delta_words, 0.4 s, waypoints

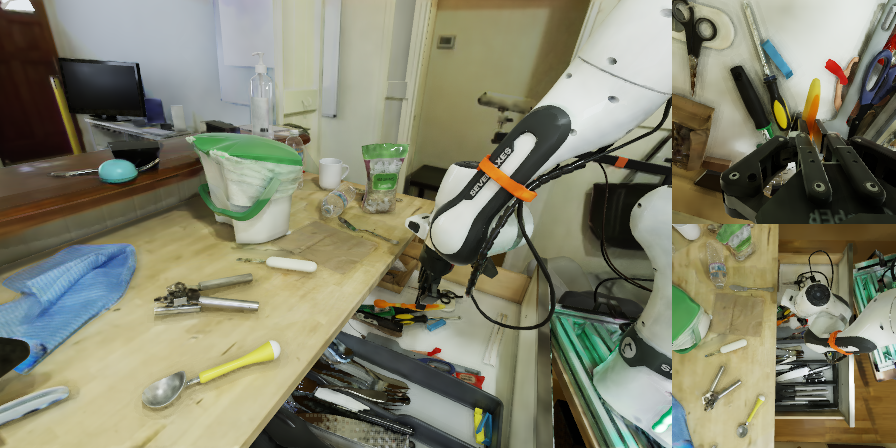R 223 496 595, -9 99 7, -13 6 -99, 14. Camera 410, 2 45 89, 100 -5 0

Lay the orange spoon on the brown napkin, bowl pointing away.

R right 10 up 38 near 31 tipnear 3 ccw 8 tipleft 3 close 14
